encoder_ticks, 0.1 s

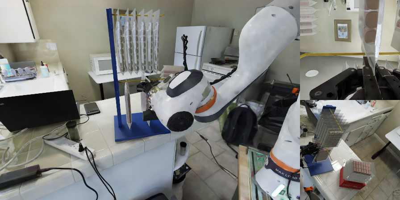R joints -9 2 44 -129 -98 97 131, 597 108 260, 72 -70 0, 70 72 3, 5. Camera 264 652 466, 46 -78 -42, -86 -51 0
1940,2067,2553,581,935,3156,3543,5

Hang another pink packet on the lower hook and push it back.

1978,2192,2563,683,904,3059,3501,0
